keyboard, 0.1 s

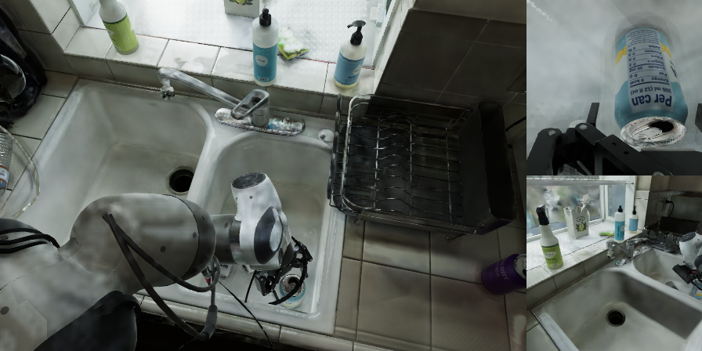R 68 921 175, 28 85 -44, 81 4 59, 88. Camera 828, 0 88 47, 100 0 0

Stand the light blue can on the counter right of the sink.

> d1 f2 s1
